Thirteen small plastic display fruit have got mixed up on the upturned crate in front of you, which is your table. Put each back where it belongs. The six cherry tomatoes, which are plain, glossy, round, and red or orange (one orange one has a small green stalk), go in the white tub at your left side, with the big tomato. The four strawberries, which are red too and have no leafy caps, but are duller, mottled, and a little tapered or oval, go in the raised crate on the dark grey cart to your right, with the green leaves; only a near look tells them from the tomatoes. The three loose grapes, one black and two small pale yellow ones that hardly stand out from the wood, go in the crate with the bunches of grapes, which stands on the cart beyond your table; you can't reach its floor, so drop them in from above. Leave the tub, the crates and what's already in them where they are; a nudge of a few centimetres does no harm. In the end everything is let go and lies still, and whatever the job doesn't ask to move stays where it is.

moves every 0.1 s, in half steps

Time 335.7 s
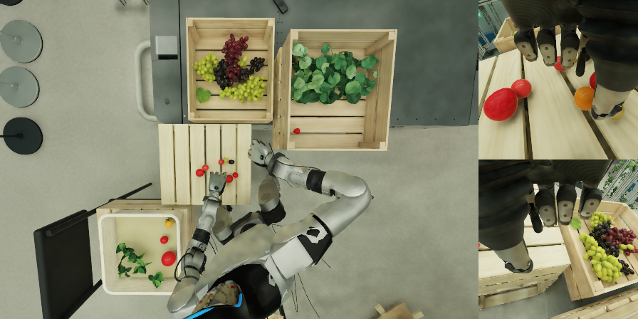C596 R518683235514598487410518540045e564611216 L478715200511599488518510598051e459647149

L497534493
L496524495
L496518495
L498512496498498499483
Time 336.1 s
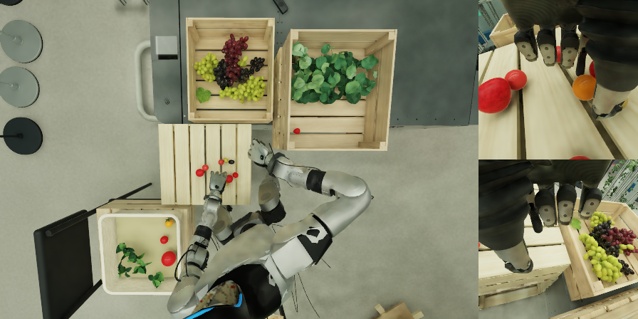C596 R518683235514598487410518540045e564611216 L478719200511599487518511598045e461647152

L499508497498498499483
L498504499500498500463
L497502501500500500469
L497502501500500500478
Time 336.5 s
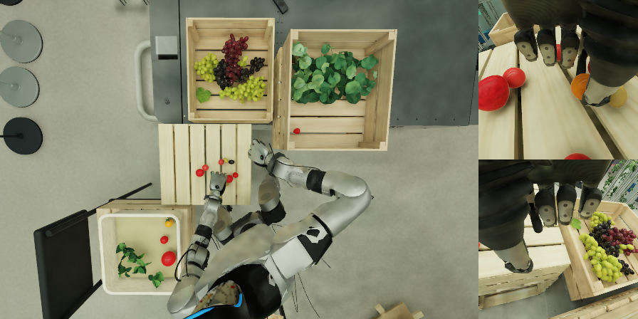C596 R518683235514598487410518540045e564611216 L478720200511599487518511598025e462647153

L496502500500500500478
L498502499498498499478
L500484500
L498466499
